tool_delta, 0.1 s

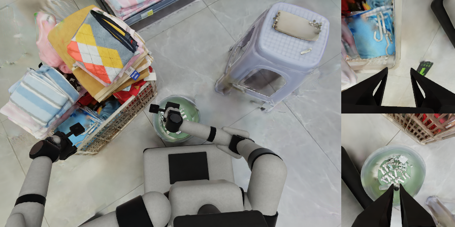R -8 1040 229, -14 98 13, 21 -10 97, 13. L -430 867 43, 0 100 -7, 71 -5 -70, 50. Camera 1249, 0 98 22, 100 0 0

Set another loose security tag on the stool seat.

R472532459493494503495 L500500500500500500501
